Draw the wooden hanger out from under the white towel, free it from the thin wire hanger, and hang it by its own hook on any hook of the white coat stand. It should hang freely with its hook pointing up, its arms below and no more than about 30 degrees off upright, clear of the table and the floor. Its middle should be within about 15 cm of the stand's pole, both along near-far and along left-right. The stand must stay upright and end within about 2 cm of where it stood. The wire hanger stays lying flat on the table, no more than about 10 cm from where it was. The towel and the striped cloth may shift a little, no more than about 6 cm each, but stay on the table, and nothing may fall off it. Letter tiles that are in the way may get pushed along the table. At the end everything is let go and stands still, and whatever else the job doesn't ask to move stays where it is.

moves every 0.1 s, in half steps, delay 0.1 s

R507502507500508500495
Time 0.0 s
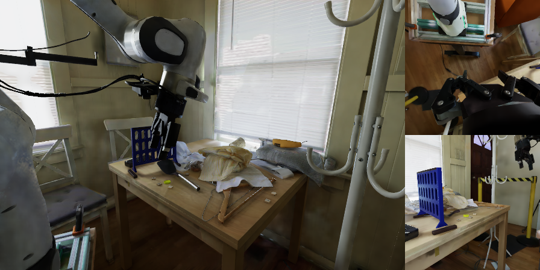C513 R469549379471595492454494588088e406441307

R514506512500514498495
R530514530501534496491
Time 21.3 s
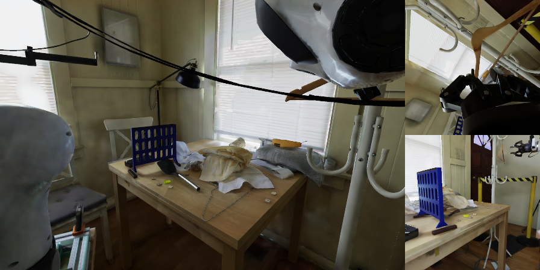C513 R580490365552500585546584472050e439444292

hold
hold
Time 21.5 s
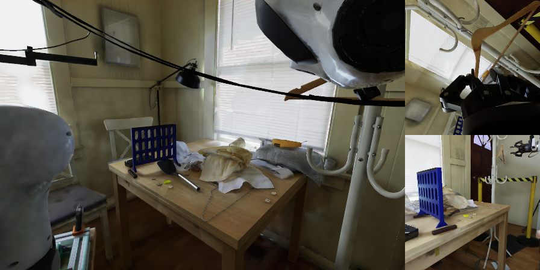C513 R580490365552500585546584472050e439444292

hold
hold
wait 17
done
